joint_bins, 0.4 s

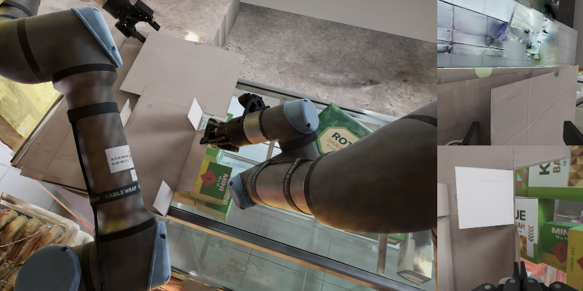R joints -43 -129 -113 10 123 55, 447 192 36, -4 75 -66, 4 -66 -75, 2. L joints -54 -149 -44 -105 53 41, 770 496 55, 5 -71 -71, 4 -70 71, 87. Camera 5 -2 811, 49 17 -86, 32 -95 0

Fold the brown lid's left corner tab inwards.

128 128 128 128 128 128 0 123 137 122 127 126 123 254
